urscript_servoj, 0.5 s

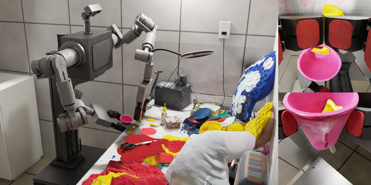R joints -78 89 138 100 129 82 100, 196 121 -53, 52 68 -51, 67 -70 -25, 56. L joints -36 108 -153 86 36 63 -80, 293 111 -5, -17 0 -98, -2 -100 1, 1. Camera 939 -1679 890, -32 88 -34, 94 34 0
servoj([-1.3599, 1.5453, 2.4103, 1.7493, 2.2584, 1.4225, 1.7496]) # right
rq_move(120) # right
servoj([-0.6325, 1.8776, -2.6746, 1.5061, 0.6277, 1.0972, -1.3929]) # left
rq_move(253) # left

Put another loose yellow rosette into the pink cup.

rq_move(146) # right
servoj([-0.6744, 1.8630, -2.6956, 1.6276, 0.6323, 1.0383, -1.4654]) # left
rq_move(255) # left
